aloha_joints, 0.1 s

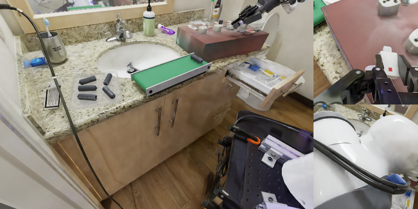R joints -64 23 -12 -106 54 109 53, 533 329 143, -28 67 -69, 92 38 -1, 24. Camera -309 314 354, 65 30 -70, 45 -89 4
[-1.110, 0.402, -0.206, -1.846, 0.951, 1.902, 0.930, 0.28]

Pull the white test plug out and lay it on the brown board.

[-1.138, 0.455, -0.192, -1.815, 1.004, 1.873, 0.883, 0.00]
